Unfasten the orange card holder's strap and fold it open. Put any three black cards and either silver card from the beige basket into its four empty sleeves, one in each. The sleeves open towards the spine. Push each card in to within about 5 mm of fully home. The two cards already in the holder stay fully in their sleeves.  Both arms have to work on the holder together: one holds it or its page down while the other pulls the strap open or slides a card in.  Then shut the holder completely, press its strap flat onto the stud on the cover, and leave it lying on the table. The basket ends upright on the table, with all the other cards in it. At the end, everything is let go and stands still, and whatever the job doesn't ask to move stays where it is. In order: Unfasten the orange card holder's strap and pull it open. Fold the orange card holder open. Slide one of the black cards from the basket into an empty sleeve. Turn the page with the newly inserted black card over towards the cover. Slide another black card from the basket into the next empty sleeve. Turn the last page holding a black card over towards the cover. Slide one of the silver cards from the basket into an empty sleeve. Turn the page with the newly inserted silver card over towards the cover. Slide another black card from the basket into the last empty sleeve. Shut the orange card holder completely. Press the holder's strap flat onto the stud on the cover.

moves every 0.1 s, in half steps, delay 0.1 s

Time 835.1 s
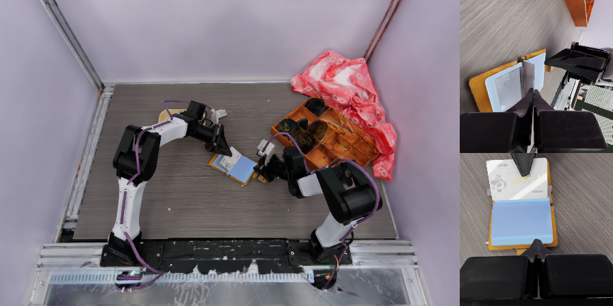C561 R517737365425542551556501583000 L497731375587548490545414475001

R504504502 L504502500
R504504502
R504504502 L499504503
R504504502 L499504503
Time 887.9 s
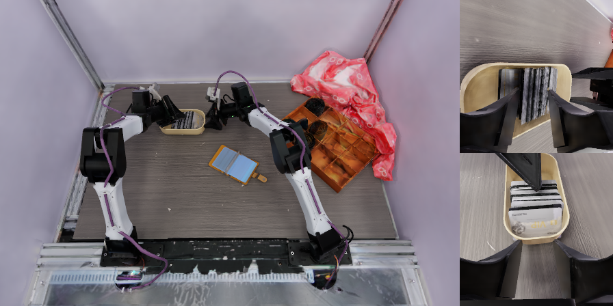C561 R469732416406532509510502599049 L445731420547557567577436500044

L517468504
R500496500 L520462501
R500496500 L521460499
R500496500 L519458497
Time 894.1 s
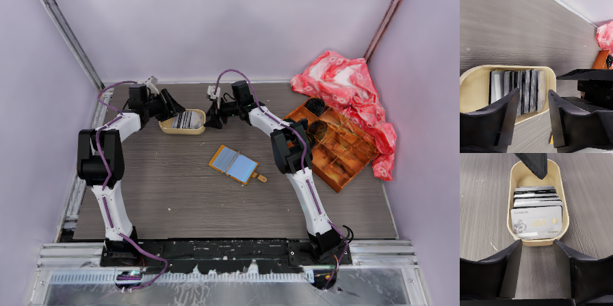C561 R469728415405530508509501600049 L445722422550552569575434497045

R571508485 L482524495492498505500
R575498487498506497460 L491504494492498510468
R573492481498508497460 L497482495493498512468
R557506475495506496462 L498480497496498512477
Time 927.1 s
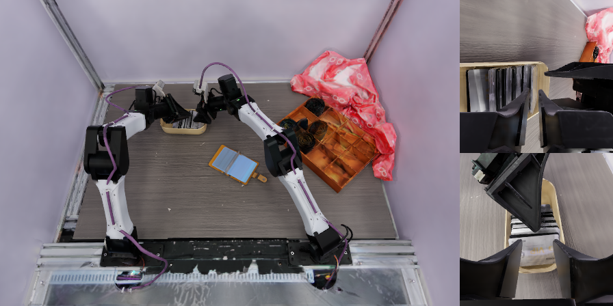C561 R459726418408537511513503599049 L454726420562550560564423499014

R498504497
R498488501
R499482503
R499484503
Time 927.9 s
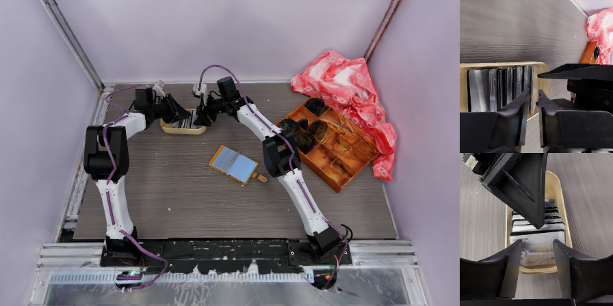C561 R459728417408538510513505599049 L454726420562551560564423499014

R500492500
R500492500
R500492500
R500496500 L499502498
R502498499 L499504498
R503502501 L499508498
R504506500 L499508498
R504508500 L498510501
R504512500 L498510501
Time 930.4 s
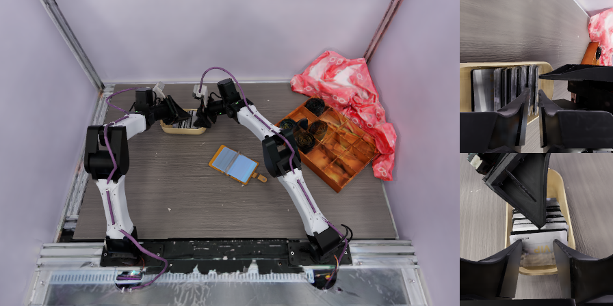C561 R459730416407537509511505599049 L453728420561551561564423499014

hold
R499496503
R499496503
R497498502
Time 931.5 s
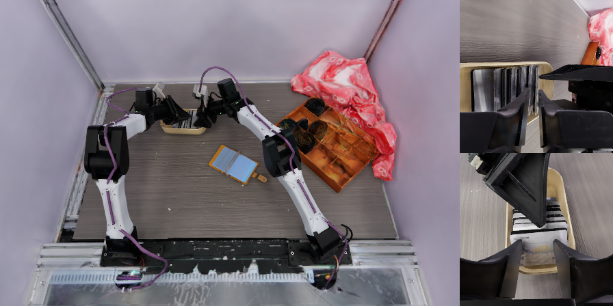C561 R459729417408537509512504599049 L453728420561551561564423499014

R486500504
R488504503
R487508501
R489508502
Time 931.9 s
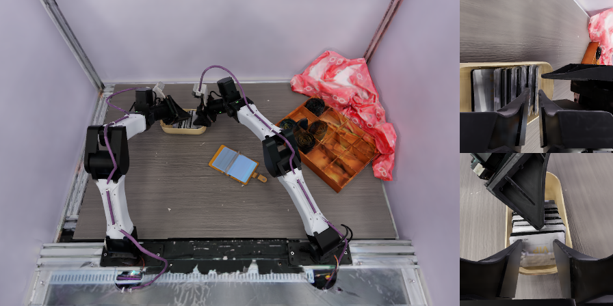C561 R458728417407536510512504599049 L453728420561551561564423499014

R488508500
R491514501
R493516500
R498520501
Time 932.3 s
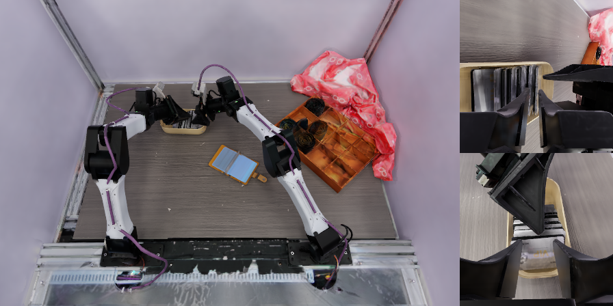C561 R457725417407535510512503599049 L453728420561551561564423499014

R501526502
R503526501
R504520500
R503506501
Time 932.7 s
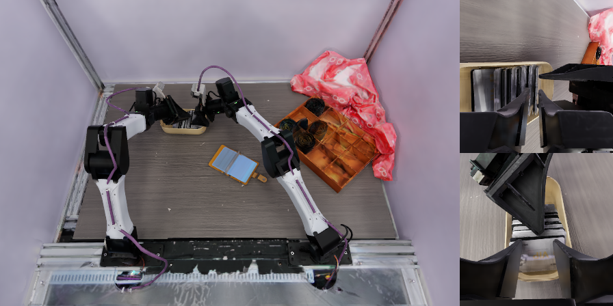C561 R456728417407535510512504599049 L453728420561551561564423499014

hold
hold
hold
hold
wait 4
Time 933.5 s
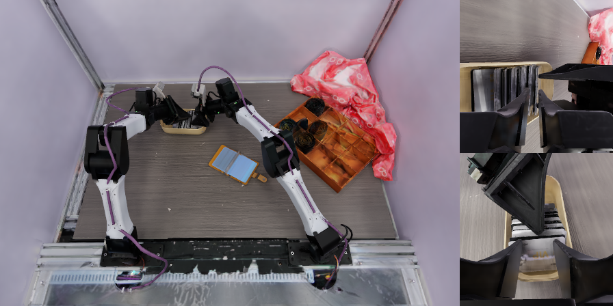C561 R457728417407535510512504599049 L453728420561551561564423499014

R504498500
R506496498501500497500
R511498498498500494500
R512500497499500491500
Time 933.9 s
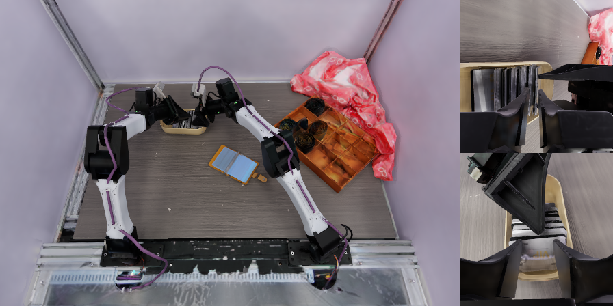C561 R457729417407536510512504599049 L453728420561551561564423499014

R512504497499500491500
R508512497500498493500
R506518498
R503518498
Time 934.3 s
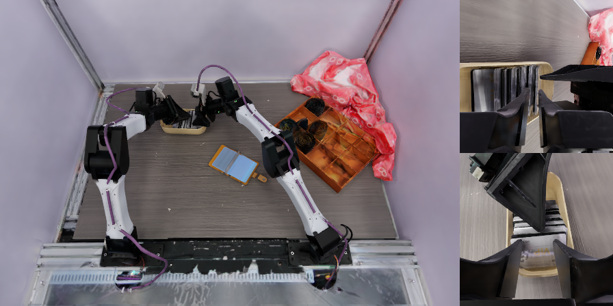C561 R458729417408539510512505599049 L453728420561551561564423499014

R503512498
R502506499
R502506499
R502506499
R503506501
R502506499
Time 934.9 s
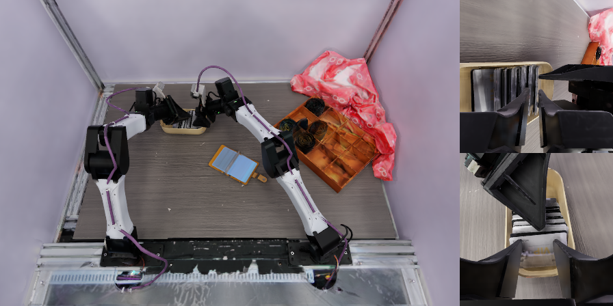C561 R458729417409539509512504599049 L453728420561551561564423499014

R502506499
R502506499
R502506499
R502506499
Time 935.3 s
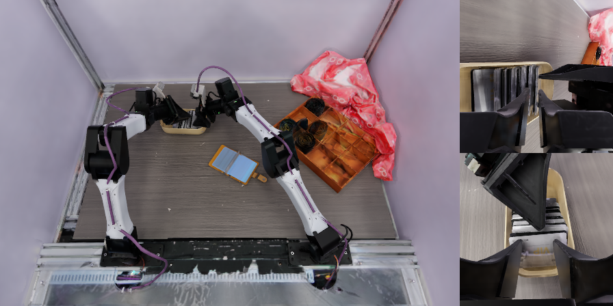C561 R458729417409540509512504599049 L453728420561551561564423499014

R502506499
R502504499
R502504499
R499504498
R496504498498502501500
R493502500
R490500499499502503500
R490498499
R489496502499502503500
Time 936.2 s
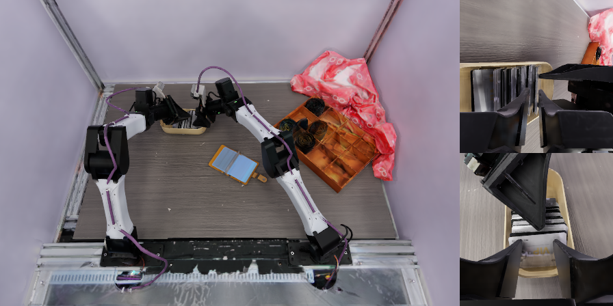C561 R458730417408539509511503599049 L453728420561551561564423499014

R489496502
R489496502
R489496502
R489496502
R491496501
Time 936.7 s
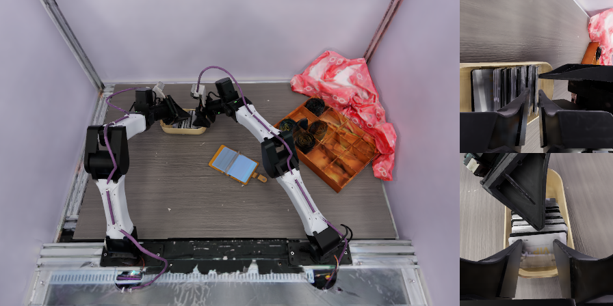C561 R458729417408539510512504599049 L453728420561551561564423499014

R491496501
R493498500
R493498500
R494498499
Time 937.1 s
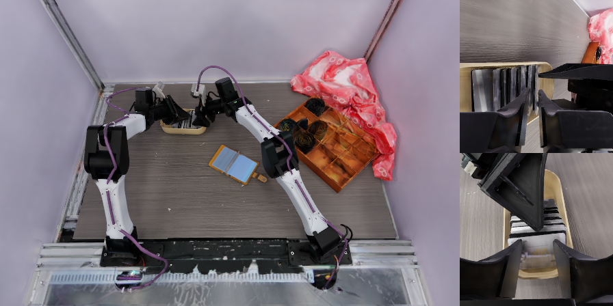C561 R457729418408538510513505599049 L453728420561551561564423499014

R494498499
R496500498
R496500498
R496500498
R498500497
R498500497
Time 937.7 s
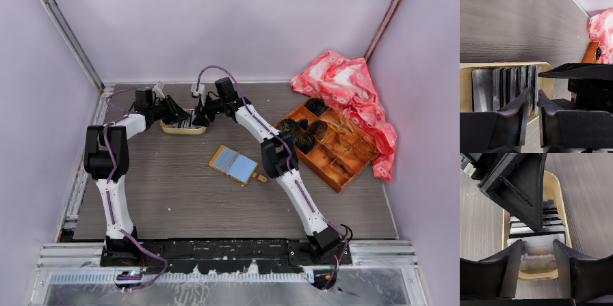C561 R457729418408538511513504599049 L453728420561551561564423499014

R498500497
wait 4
R498498497499500503500
R496496498500500504500
R493494497500500507500
R495492496499500506500
R497490495496500505500
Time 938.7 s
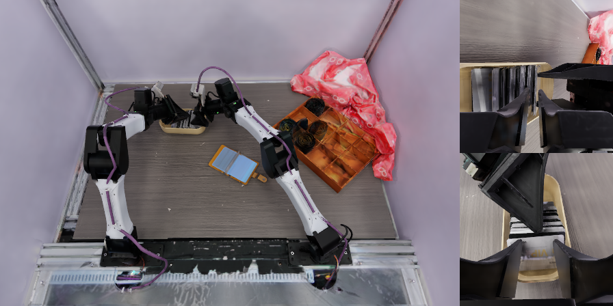C561 R455729418407534511512502599049 L452728421561550561564423499014

R496488493496500505500 L503500498
R496488493 L503502498
R498488494 L503502498
R500488493 L505502497
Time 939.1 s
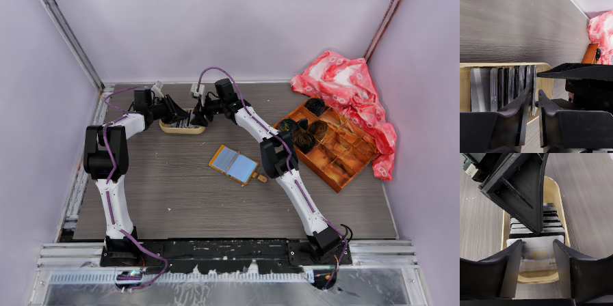C561 R455729419406533511513502599049 L452727421561550561564423499014

R500490493 L503502498
R500490493 L503502498
R500488493 L503502498
R500490493 L502502496
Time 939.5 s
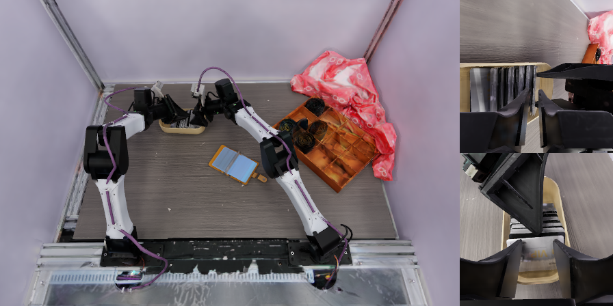C561 R455729419406533511513502599049 L452727421561550561564423499014

R500490493 L502502496
R500490493 L502502496
R500490493 L502502496
R500490493 L502502496
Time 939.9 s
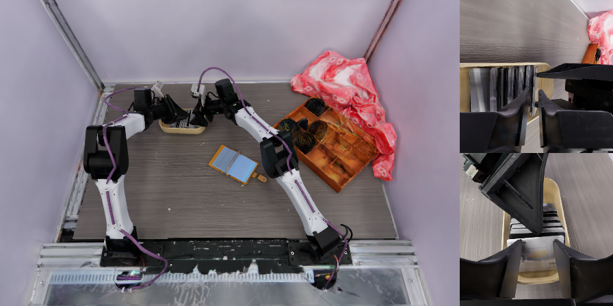C561 R455729419406532511513503599049 L452727421561550561564423499014

R501490494 L502502496
R501492494 L502502496
R501492497 L502502496
R502492499
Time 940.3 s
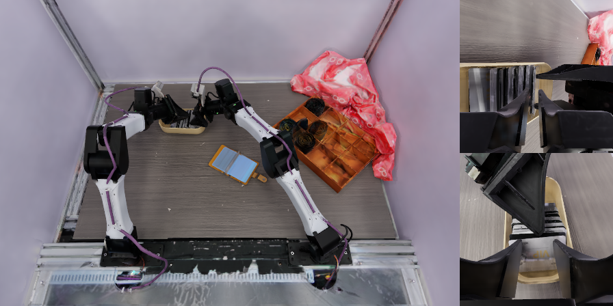C561 R455729418406533511513504599049 L453727421561550561564423499014

R500492500
R500492500
R499492503
R499492503
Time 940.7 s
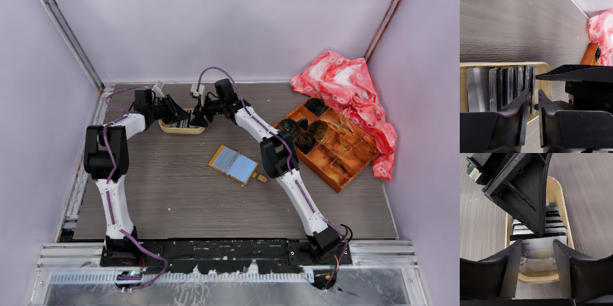C561 R455729417406533510512505599049 L453727421561550561564423499014

R499492503
R499492503
R499492503
R499492503
R499494503
R500494504
R500494504
R499494506
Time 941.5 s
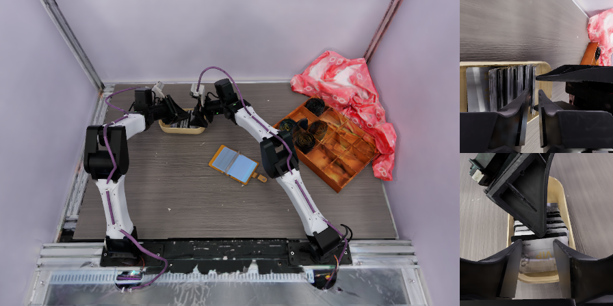C561 R455728417406533509512505599049 L453728420562550561564423499014

R497492507
R495490508503502505500
R495490508504502507500
R498494511503504508500 L498498504
R503496515503504508500 L498498504
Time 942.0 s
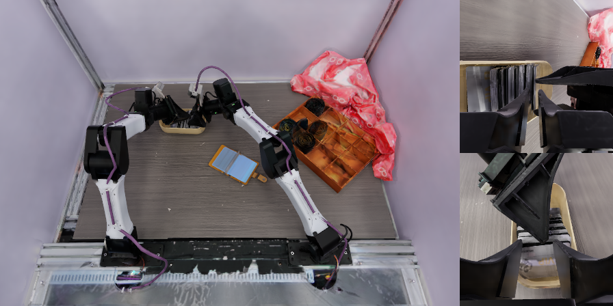C561 R453727416405531509511505599049 L453728420562550560564423499014

R503496515503504508500 L498498504
R504498514503504505500 L498498504
R506502513504504502500 L498498504
R508506512 L498498504
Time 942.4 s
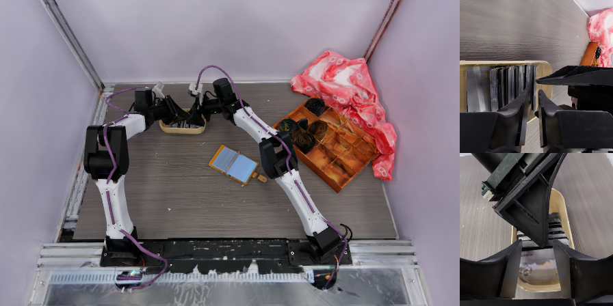C561 R452725417405528509511505599049 L453728420562550560564423499014

R509508511 L498498504
R508508512 L498498504
R510508512 L498498504
R509502513 L498498504
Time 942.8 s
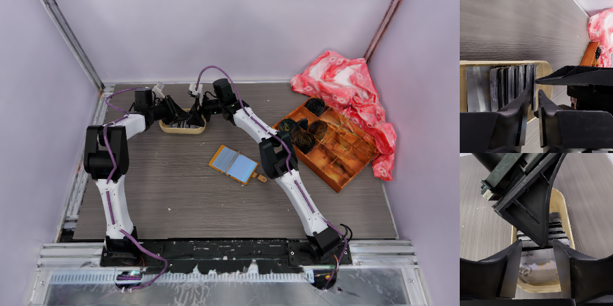C561 R452726416405528509511505599049 L453728420562550560564423499014

R508502512
R508498512
R508500509
R505498508
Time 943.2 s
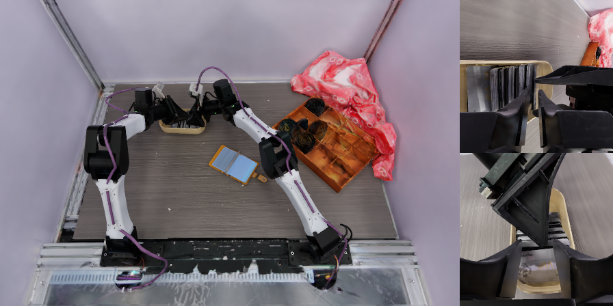C561 R452726417404528509511504599049 L453728420561551560564423500014

R504498507
R503498505
R503498505
R503498505
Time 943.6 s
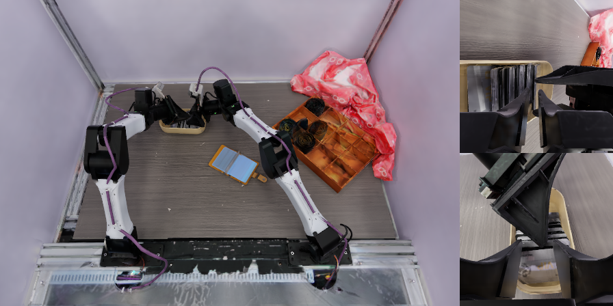C561 R452726417404528510511504599049 L453728420561551560564423500014

R504498502
R504498502
hold
hold
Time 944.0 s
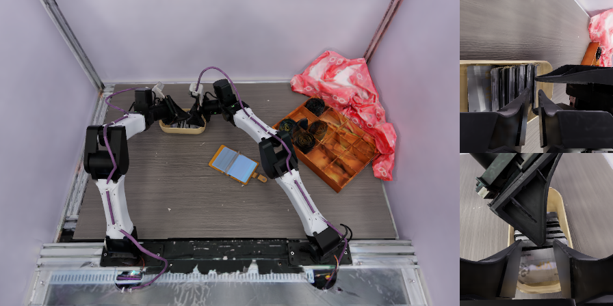C561 R452726417405528511512504599049 L453728420561551560564423500014

hold
R506496498 L501500502
R512496497500500496500 L501502502
R518502498499500491500 L501504502
R521510496499498487500 L503506501
R519518497499498484500 L504506502
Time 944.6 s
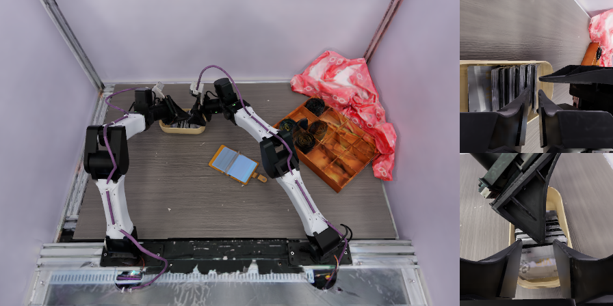C561 R454726417406531511513505599049 L453728420561551560564423500014

R518520498500498486500 L506508501
R513520501502498489500 L506508501
R509532499501498490500 L506508501
R507534500499498491500 L507508500
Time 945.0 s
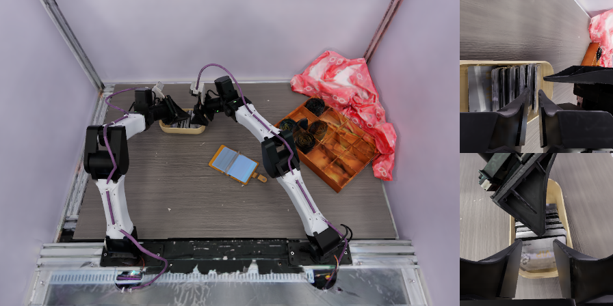C561 R456726417408537510513505599049 L453728420561551561564424500014

R501532502500498493500 L507508500
R499534503 L507508500
R498544501 L504508500
R499556498497498495500 L502510496
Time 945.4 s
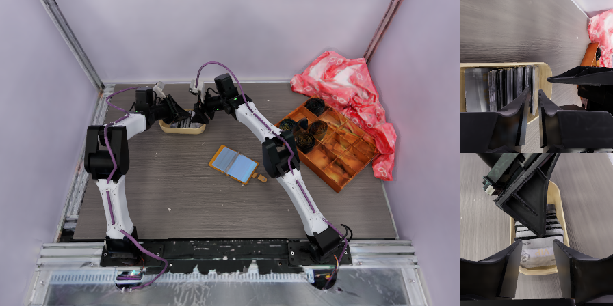C561 R457723417408537511513502599049 L454727421561550561565424498014

R499558498495498496500 L500512496
R499556498 L500512496
R499556498 L498512494
R499554498 L498512494
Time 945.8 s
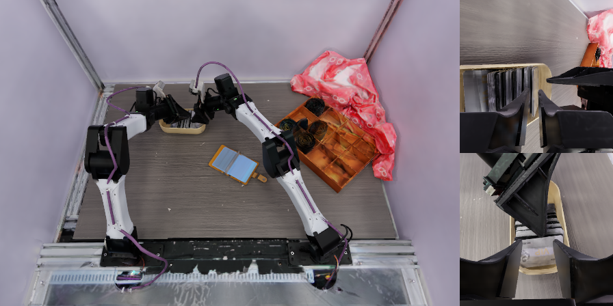C561 R457724417408538511513502599049 L454727421561549562564424497014

R499550498 L498512494
R497528499 L498510494
L498510494
L498510494
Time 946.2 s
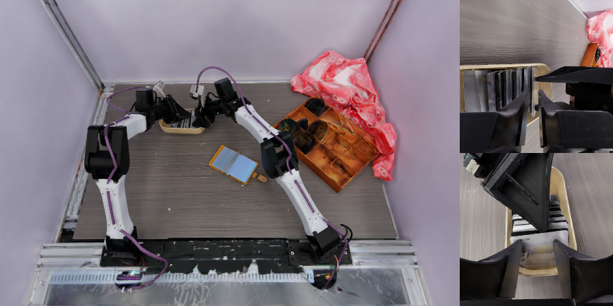C561 R457730417409539510512504599049 L454727421561549562564423497014

L498510494
L498510494
L500510493
R496500500 L498510494
R493500500 L498510494
R491498501500500504500 L500510496
R491498497 L500510496
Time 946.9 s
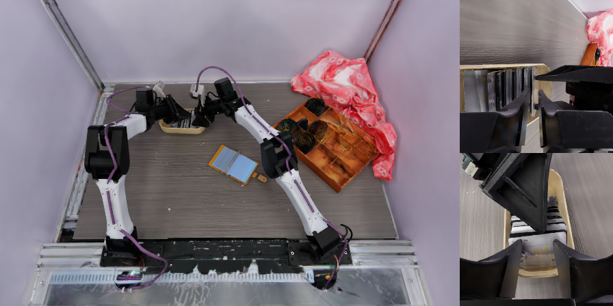C561 R457730418408538510512503599049 L454727421561549562564423498014

R489496498499500506500 L500508496
R488498493497500507500 L500508496
R490500492494500506500 L501508494
R490498492493500507500 L501508494
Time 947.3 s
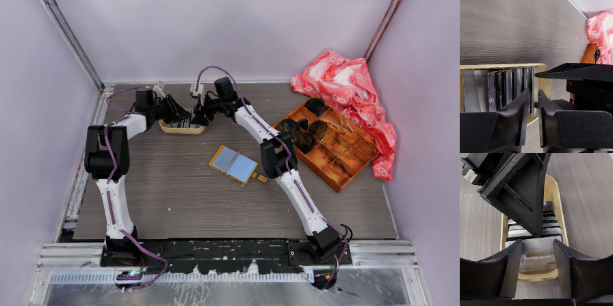C561 R456729419407535511512501599049 L454727421561549562564423498013

R493496493493500504500 L501508494
R495500492495500503500 L500508496
R495502489494500502500 L500508496
R497504488493500500500 L501506497
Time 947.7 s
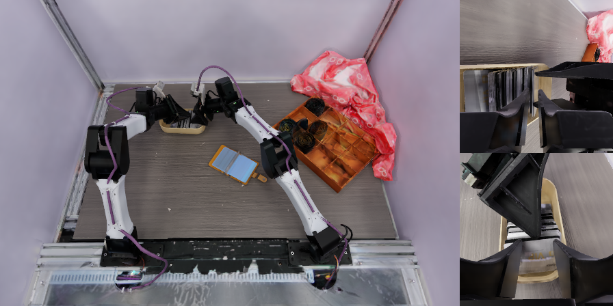C561 R455728420406533512513501599049 L454727421561549562564423498013

R497502488493500500500 L501506497
R497502488493500497500 L501506497
R497502488493500497500 L501506497
R497502488495500496500 L501506497
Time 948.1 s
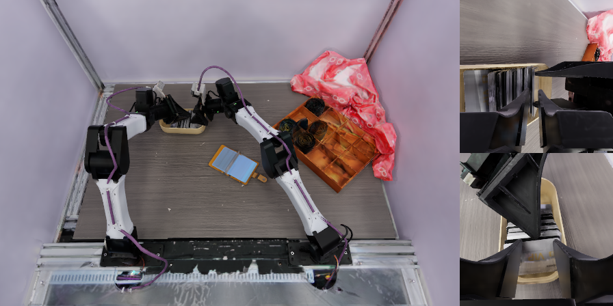C561 R455728420406532511513502599049 L454727421561549562564423498013

R497502488 L501504497
R498502489 L501504497
R498500489 L501506497
R496500491 L501504497
